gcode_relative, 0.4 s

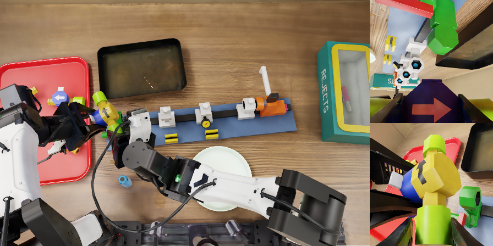R 242 203 171, 63 66 -42, 42 -74 -53, 33. L 275 254 164, 37 -61 -70, 85 52 0, 45. Camera 24 35 906, 31 0 -95, -1 -100 0

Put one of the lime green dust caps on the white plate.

T1 G91 G1 X-10.8 Y-11.4 Z-4.4 A-0.5 B0.1 C-0.5 S16.6
T2 G91 G1 X-0.7 Y0.7 Z-0.3 A0.1 B0.1 C0.1 S33.2
